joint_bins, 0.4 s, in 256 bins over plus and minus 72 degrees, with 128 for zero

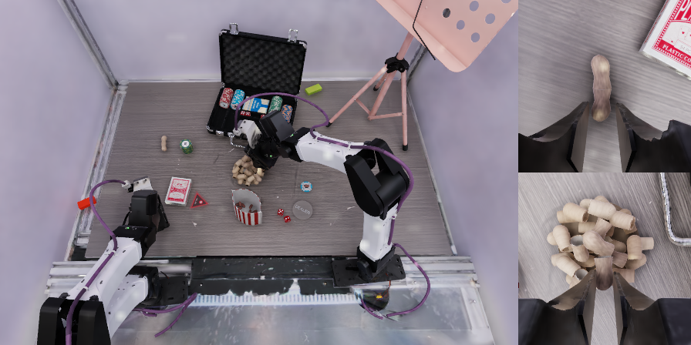R joints 33 108 71 -15 -17 -21, 360 -23 70, 32 57 -75, 87 -50 -1, 18. L joints -10 53 15 -13 -16 -19, 217 301 27, 64 16 -75, 24 -97 0, 28. Camera -154 18 955, 47 -4 -88, -10 -99 0

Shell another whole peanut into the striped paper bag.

128 127 130 126 128 128 83 128 128 128 128 128 128 47
